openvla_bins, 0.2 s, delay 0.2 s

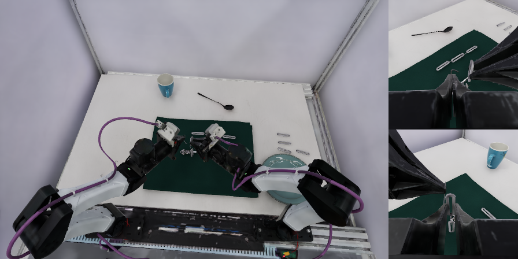R -1 45 865, -76 -54 37, 65 -63 42, 12. L -46 32 866, 65 -56 52, 76 56 -33, 1. Camera 930, 1 -55 -84

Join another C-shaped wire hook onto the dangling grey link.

128 128 128 128 128 128 15 129 127 127 129 129 128 0
